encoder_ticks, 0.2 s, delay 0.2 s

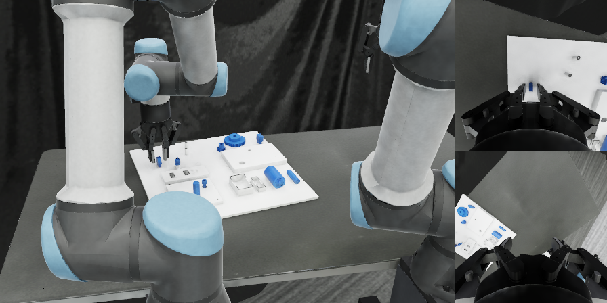R joints -204 -117 117 -89 -90 18, 322 -246 307, -1 0 -100, -67 -74 1, 85. L joints -194 -68 114 -136 -90 -26, 548 251 41, 0 0 -100, 20 -98 0, 26. Camera -603 313 661, 86 -19 -47, -21 -98 0
-270,712,3377,1040,1025,2255,85,-156,1275,3345,500,1022,1756,26

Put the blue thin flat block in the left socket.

-270,712,3377,1040,1025,2255,85,-157,1277,3348,496,1022,1756,16
